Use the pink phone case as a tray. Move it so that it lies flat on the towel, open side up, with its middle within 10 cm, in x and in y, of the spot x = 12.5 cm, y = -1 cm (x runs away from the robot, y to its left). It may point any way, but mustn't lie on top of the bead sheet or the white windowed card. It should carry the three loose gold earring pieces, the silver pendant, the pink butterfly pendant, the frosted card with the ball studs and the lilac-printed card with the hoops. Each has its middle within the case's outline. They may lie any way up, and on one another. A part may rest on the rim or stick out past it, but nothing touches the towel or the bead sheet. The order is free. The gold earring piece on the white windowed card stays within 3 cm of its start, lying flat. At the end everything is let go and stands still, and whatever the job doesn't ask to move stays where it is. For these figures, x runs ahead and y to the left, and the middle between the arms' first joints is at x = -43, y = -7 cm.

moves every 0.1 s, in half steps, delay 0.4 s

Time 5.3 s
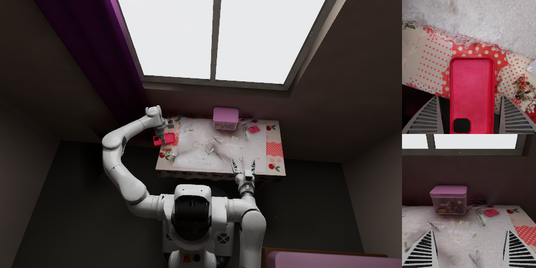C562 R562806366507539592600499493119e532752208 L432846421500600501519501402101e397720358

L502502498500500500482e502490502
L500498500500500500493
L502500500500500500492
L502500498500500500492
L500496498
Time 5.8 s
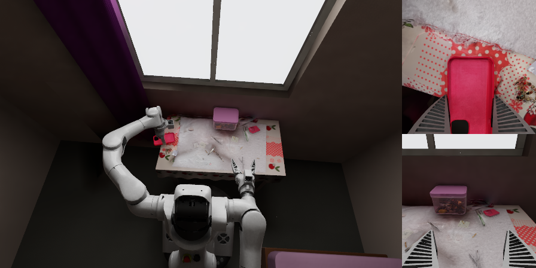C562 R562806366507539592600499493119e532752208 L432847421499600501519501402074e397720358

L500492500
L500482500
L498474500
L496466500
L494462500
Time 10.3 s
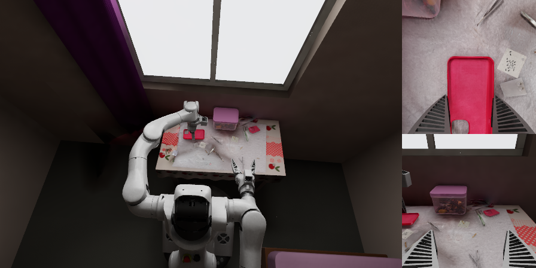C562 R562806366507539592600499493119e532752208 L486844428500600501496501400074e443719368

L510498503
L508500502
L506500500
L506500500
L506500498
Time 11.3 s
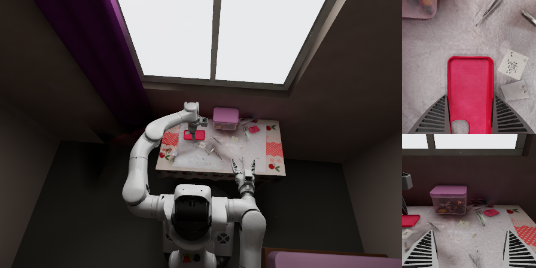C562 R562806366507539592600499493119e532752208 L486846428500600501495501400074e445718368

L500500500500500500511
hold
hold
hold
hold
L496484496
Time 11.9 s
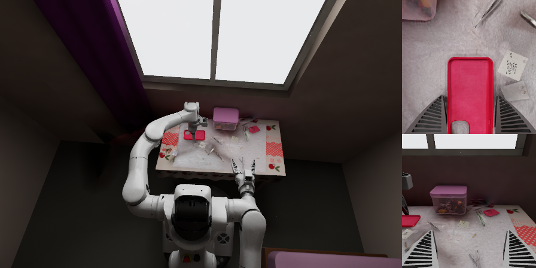C562 R562806366507539592600499493119e532752208 L487846428500600501495501400086e444717368

L492468494
L471450478500506500500
L452442459500512500500
L439454455500512500466
L437470457502508500466
L439480455502508500484
L460488470500504500505
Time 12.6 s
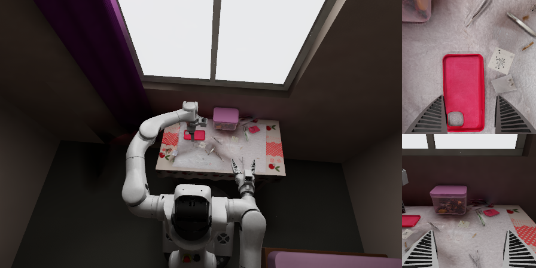C562 R562806366507539592600499493119e532752208 L483838422500600500490500401086e436712368

L460492472500504500500
L452496461500508500500
L441498453500508500500
L463496476
L465500476502506500500
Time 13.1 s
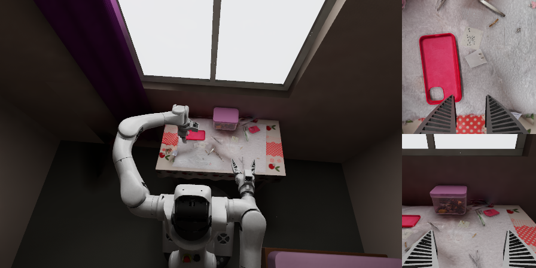C562 R562806366507539592600499493119e532752208 L471834413500600501483501401052e417704365

L460504470502508500500
L460506466502508500500
L469502478502508500500
L479500485
L485504489502504498500
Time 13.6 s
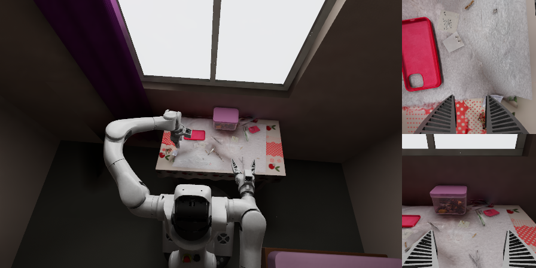C562 R562806366507539592600499493119e532752208 L459834402500600500477500403052e406702361

L487508489500506500500
L487508491
L492506494500504500500e484508493
L492506494502504498500e484508493
L493508488500504498500
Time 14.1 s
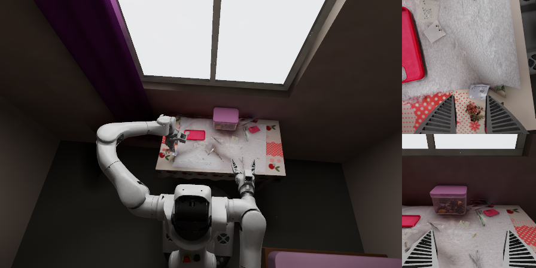C562 R562806366507539592600499493119e532752208 L453836397500600500473500404052e399701357

L494506492
L494504496502504500500
L496504498
hold
hold
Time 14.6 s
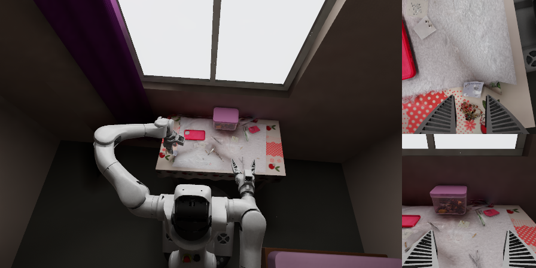C562 R562806366507539592600499493119e532752208 L451837395500600500471500404052e397702356

hold
hold
hold
hold
hold
L504518498500512500500
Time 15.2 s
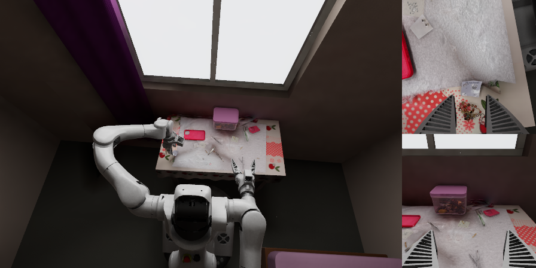C562 R562806366507539592600499493119e532752208 L451838395500600501470501405052e396702356

L508534494500524500500
L508536492498516500500
L506530494
L502522500
L502516500
L500510502
L500508500
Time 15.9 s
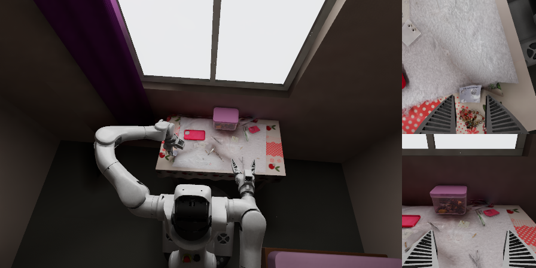C562 R562806366507539592600499493119e532752208 L452844394500600501460501408052e397704357

L500506502
L500506500
L500506502
L500504502
L500504502500500500476
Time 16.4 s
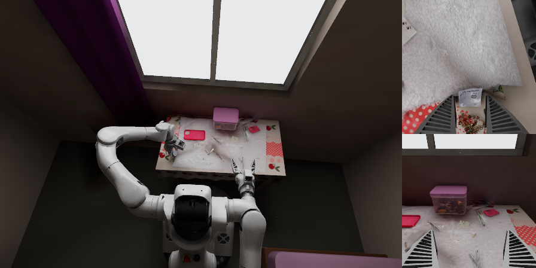C562 R562806366507539592600499493119e532752208 L452846394500600501460501408052e398706358

L500504502500500500476
L498504494498498500488
L498504492498498500491
L498504492498500500491
L498504492498500500491
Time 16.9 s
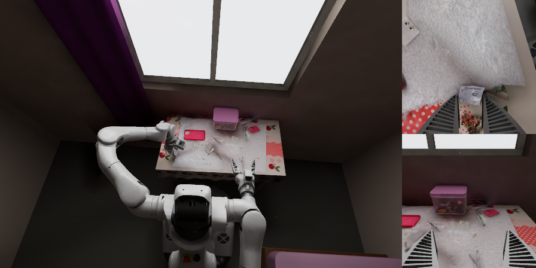C562 R562806366507539592600499493119e532752208 L452846395501600502460502409038e398706358

L498500492
L498496492
L496488494
L496480498
L496472502
L494468502
L496478500
L500490500
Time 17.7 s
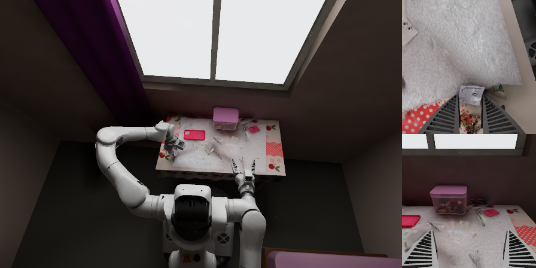C562 R562806366507539592600499493119e532752208 L452845394500600501460501409038e398705357

hold
hold
hold
hold
L514486507500508500490
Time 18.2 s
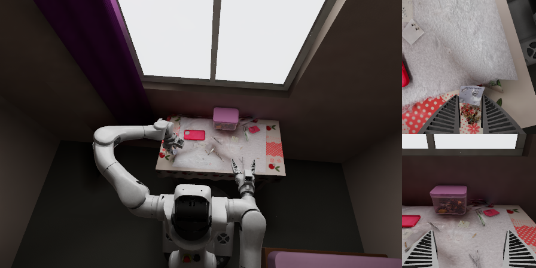C562 R562806366507539592600499493119e532752208 L451841395500600501460501409038e398702357

L529474518500516500490
L546474537500518500490
L557480549502516500490
L559486549502516502490
L559494545502516502490
L561496547502514500490
L563498545500514500490
L540500530500510500490
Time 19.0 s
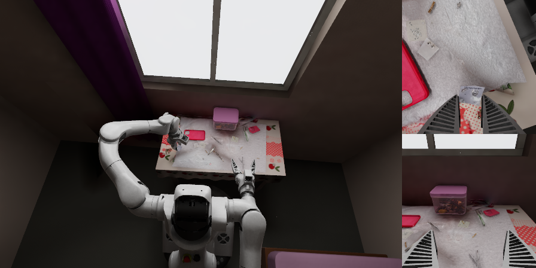C562 R562806366507539592600499493119e532752208 L462835402500600500448500414038e406701360

L540504530500510500490
L550506539500512500490
L563506546502516500490
L540506526502510500490e556502507
L540510526500510500490e560506507
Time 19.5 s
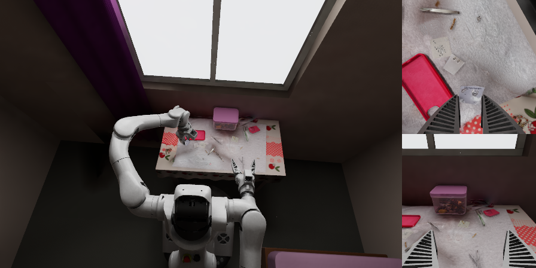C562 R562806366507539592600499493119e532752208 L473835411501600500440500420038e419703365

L552508541502512500490
L560512541502514500490
L539512522500510502490
L531514516500510500490
L527518518500512500490
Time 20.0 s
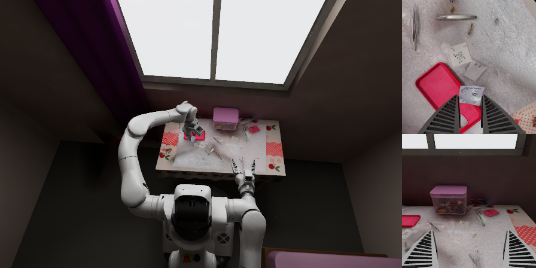C562 R562806366507539592600499493119e532752208 L485836420501600501432501426038e433706367

L525518519500512500490e554522495
L523516513500510500490e552518493
L519506509
L514508505500506500490
L508514504500508500490
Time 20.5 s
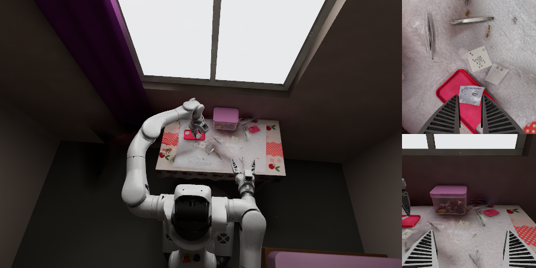C562 R562806366507539592600499493119e532752208 L492840425500600500426500433037e445712368

L506514504500510500490
L504514504500510500490
L502510504500506500490
L502512502
L500512502e520504495
